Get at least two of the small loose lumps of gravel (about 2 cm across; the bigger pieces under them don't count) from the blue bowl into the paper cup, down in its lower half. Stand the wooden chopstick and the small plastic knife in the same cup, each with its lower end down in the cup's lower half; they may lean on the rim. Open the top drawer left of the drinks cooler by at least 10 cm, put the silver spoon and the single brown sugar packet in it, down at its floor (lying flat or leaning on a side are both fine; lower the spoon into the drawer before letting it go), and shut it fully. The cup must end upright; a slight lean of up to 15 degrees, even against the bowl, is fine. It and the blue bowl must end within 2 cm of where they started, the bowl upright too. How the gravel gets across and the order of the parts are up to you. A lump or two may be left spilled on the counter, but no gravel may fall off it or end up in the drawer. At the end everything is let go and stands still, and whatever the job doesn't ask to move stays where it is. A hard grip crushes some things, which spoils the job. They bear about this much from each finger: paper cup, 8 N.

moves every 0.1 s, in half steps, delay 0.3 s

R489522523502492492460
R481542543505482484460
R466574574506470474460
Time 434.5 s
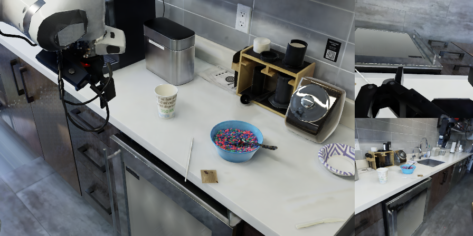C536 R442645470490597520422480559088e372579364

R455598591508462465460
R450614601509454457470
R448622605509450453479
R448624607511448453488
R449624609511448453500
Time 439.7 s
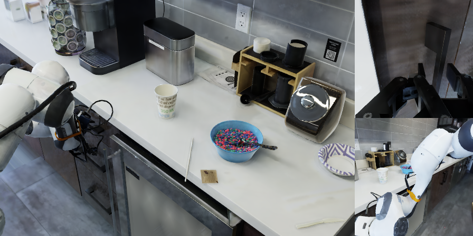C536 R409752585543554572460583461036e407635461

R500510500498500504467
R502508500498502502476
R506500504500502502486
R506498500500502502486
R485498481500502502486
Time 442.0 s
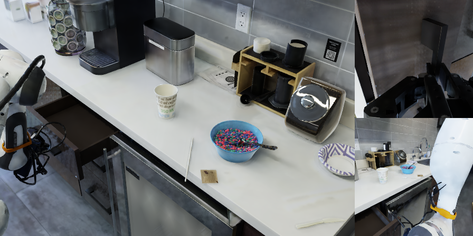C536 R371753552543555572460583461014e392620459

R474500474
R474500474498498504522
R476500473498498504522
R474500474498498504522
R487496479500500504514
R498474466498502504505
R509450457496504506500
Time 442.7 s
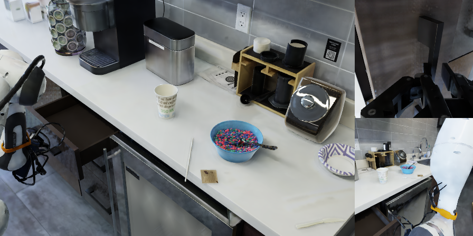C536 R370754551542555572459582460022e392620459

R540412439485504517500
R570380426474502528500
R601356416466502534500
R623342406464502536500
R637348406470510536500
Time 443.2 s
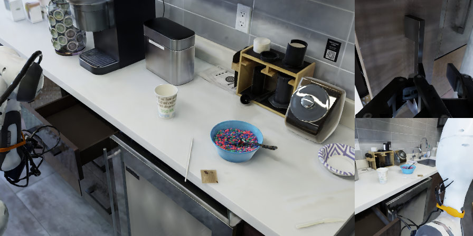C536 R365751543537563568452576456036e393613454

R639360407476518534500
R649384419486532531500
R658402430494546528500
R669422442501558524500
R675434449505566522500
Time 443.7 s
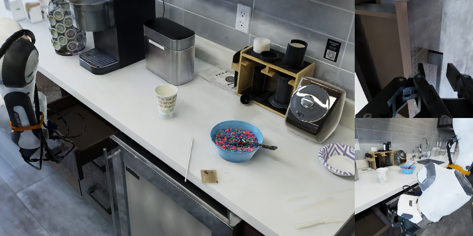C536 R385728529519584551430548447036e401590430

R678442455507570522500
R678446457509572521500
R678446459509572521500
R678446457509572521500
R676448457509570521500
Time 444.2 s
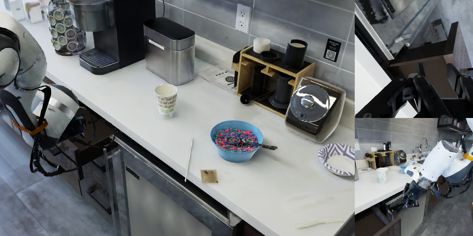C536 R416716520522588542407532482036e400582415

R676448457511570519500
R676450457511570519510
R676452457509572517510
R678452461509572517508
R680452465509572517500
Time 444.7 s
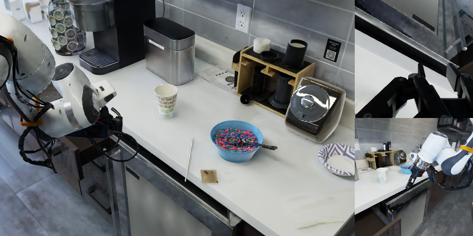C536 R448707514526589537406514532037e401580409

R680454469511574517500
R681458471511576519500
R681464475513576519500
R683468477513576519500
R685470479515576519500
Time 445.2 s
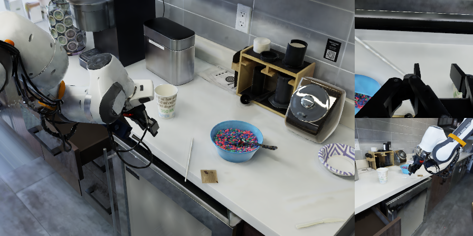C536 R480698505533589531432499573046e404581407

R687472479515578519500
R689472478515578517500
R689472478515578515500
R689474478517578515500
R689474480517578515500
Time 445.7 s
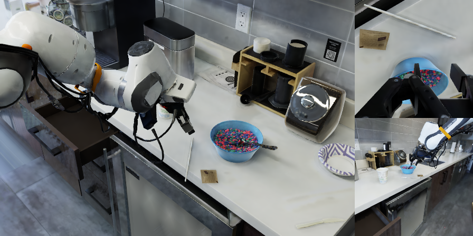C536 R512689499537590524477484596046e413584408

R689482480515578515500
R689490482515576515500
R678526489513566513500
R666560494511558511500
R626588502504538508500
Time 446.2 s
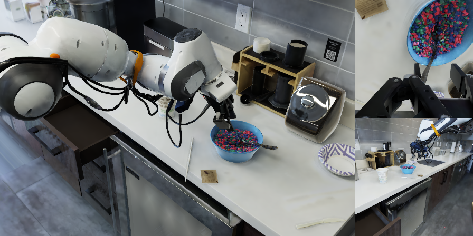C536 R543681492540590515528472592046e426594414

R591598509500520506500
R557574511498510504500
R534542506
R522514499
R516502493
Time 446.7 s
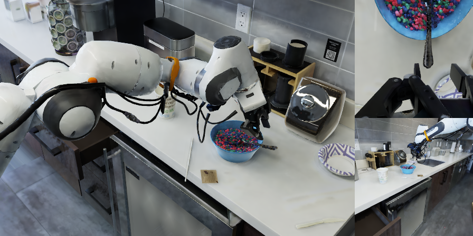C536 R565690491539591510554468578046e440610421

R511504487
R511508485
R509512487
R508512494
R504508498
